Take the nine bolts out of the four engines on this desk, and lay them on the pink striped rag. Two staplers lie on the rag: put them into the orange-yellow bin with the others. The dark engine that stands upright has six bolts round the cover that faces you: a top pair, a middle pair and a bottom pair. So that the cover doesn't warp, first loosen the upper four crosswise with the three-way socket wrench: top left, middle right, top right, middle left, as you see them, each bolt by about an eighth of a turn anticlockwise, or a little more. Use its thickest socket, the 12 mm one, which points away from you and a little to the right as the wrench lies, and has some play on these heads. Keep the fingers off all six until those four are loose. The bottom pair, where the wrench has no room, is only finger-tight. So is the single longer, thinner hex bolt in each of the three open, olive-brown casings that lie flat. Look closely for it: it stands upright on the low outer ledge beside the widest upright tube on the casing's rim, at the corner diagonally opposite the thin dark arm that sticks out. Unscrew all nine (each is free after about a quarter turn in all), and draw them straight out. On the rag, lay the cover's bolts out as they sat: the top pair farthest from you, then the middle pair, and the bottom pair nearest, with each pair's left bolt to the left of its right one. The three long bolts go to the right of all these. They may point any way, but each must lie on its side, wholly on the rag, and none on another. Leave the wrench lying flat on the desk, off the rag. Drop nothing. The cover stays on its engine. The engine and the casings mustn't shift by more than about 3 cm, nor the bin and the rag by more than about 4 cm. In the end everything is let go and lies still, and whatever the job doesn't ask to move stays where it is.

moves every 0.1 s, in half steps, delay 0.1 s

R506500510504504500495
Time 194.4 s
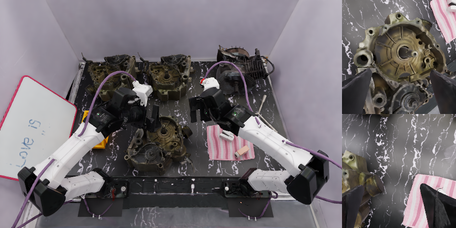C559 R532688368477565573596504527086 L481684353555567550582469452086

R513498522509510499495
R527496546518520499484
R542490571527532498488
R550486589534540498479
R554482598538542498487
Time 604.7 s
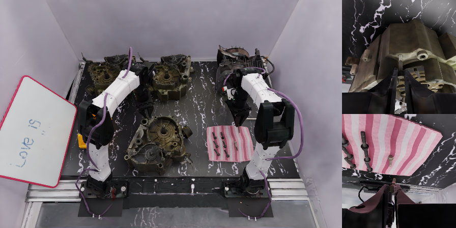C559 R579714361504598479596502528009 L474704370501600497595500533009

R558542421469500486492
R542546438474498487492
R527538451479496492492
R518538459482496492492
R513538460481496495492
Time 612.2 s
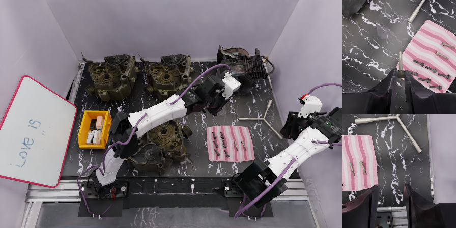C559 R617687344503575566600502493037 L556690371567562541554497416009

L580542485512516488491
L580546483510518489491
L580544483511518487491
L588546480511518487491
L576534487511514487491
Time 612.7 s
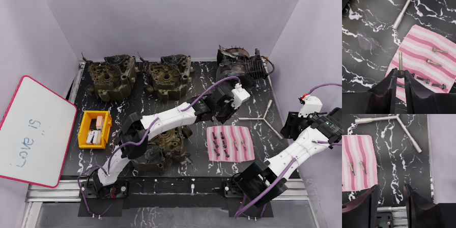C559 R617687344503575566600502493037 L567701366572560535546498411009

L580532483510516485491
L583526483513516483491
L586518489514516480491
L578530494510514482491
L563540497508512486491
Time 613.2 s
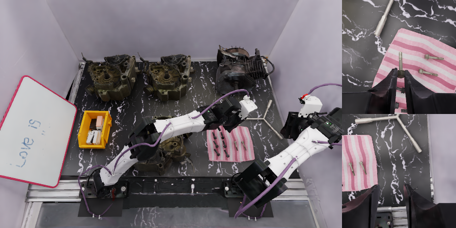C559 R617687344503575566600502493037 L578712361574560530538499408009

L547526505509508488491
L540520509507504489491
L537512511509504488491
L536508514508502486491
L532512511507502489491
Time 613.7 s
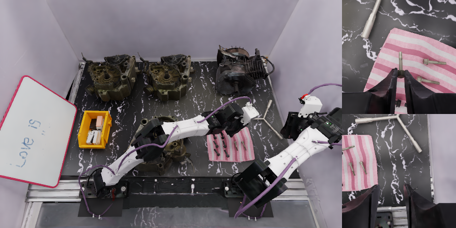C559 R617687344503575566600502493037 L580720361574561528536499407009

L529514510506502490491
L528512509506502490491
L528502509507502489491
L527498510507502489491
L527498510507502489491
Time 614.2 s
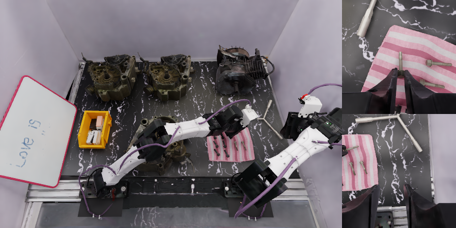C559 R616687344503575566600502493037 L581725361573562528536499407009

L527500510507502489491
L526504508506502490491
L524506509507502491491
L524502509507502491491
L524496509506502490491
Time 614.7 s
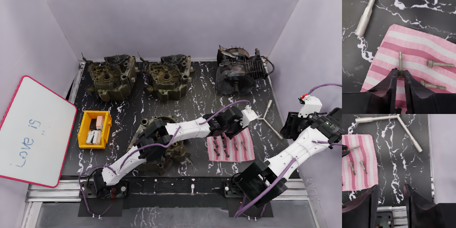C559 R616687344503575566600502493037 L581727361573563527536499407009

L524492509507502489491
L523492507506502490491
L523492507506502490491
L523492507506502490491
L523492507506502490491
L517492506505502492491
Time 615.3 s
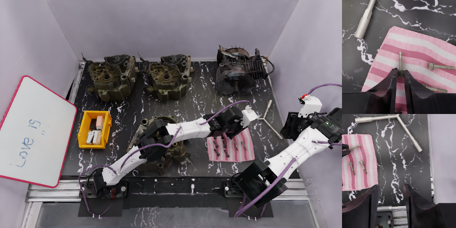C559 R617687344503575566600502493037 L582727362574561528536499407009

L511490503504502495491
L507492500
L502494499
hold
hold
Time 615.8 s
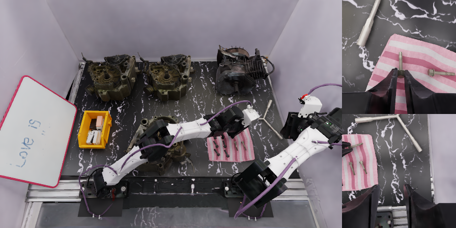C559 R617687344503575566600502493037 L584726362576558529535500406009

L498502497
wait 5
L497502499498500501515
L497502499498500501515
L497502499498500501514
hold
hold
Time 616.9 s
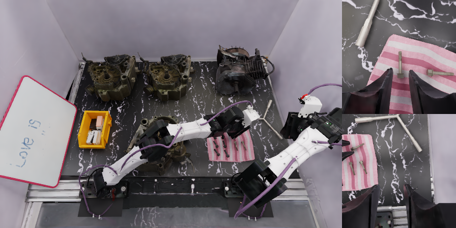C559 R617687344503575566600502493037 L584726362576558528535500406023

hold
hold
L496490500500500500500
L496476500
L487440498502498496500
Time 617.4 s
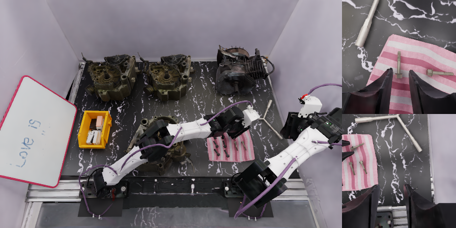C559 R617687344503575566600502493037 L584726362576558528535500406023

L483404499503498494500
L456370508503494494505
L430344518503488494505
L439368515503490494509
L420386529500484500506
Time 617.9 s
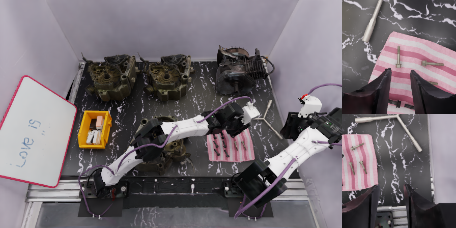C559 R617687344503575566600502493037 L578711361577557529535500406029

L402412539497480506505
L374434542491476517506
L361426545491472519506
L367412542493474516509
L374410538494474513505
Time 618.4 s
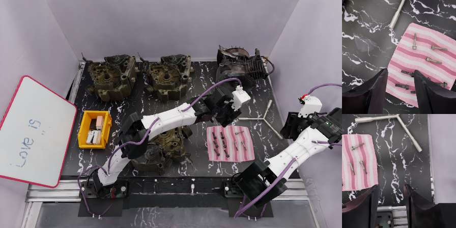C559 R617687344503575566600502493037 L561696368571562534544499410039

L399430525495480512505
L422448518496482509500
L451466511499488505500
L469474507499490503500
L478472506502492499500
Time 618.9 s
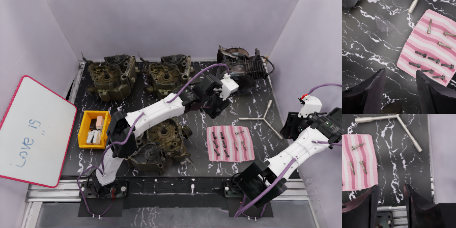C559 R617687344503575566600502493037 L550690370564567536550499413044

L482468508503492498500
L485464509505492497500
L486464511505492497500
L487464510504494495500
L492468510504494495500
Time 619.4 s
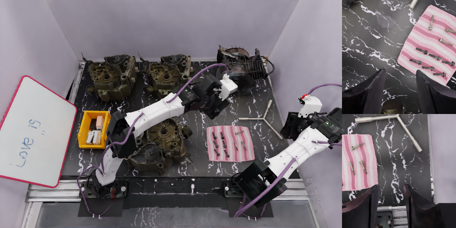C559 R617687344503575566600502493037 L548689370563568538552499414044

L495480508502496496500
L498496504
L502508499
L502514499
L502512499
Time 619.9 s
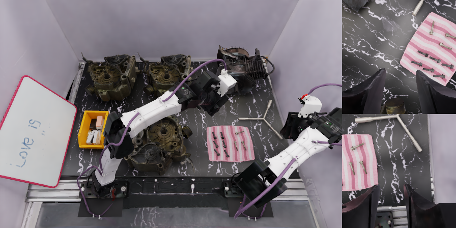C559 R617687344503575566600502493037 L548684372564566540554500416044

L502512499
L502512499
L502512499
L502512499
L502512499
L502512499
L502510499
L502510499
L502510499
L502510499
L500510500
L500510500
L500510500
L500510500
L500510500
L500508500
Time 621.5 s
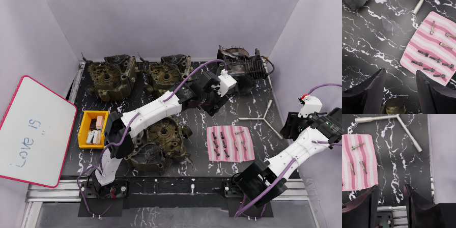C559 R617687344503575566600502493037 L548685372564566540554500416044

done
